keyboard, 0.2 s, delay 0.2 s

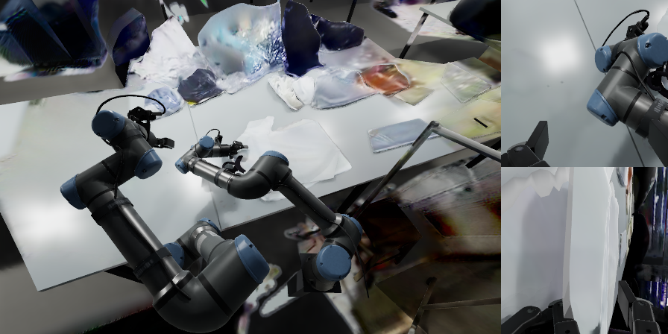R -36 1018 840, 90 31 31, 30 -95 8, 40. L -360 656 556, 2 87 49, 100 -1 -1, 88. Camera 1087, 0 82 57, 100 1 0

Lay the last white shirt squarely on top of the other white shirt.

R> a17 s6 k1 j3 x1
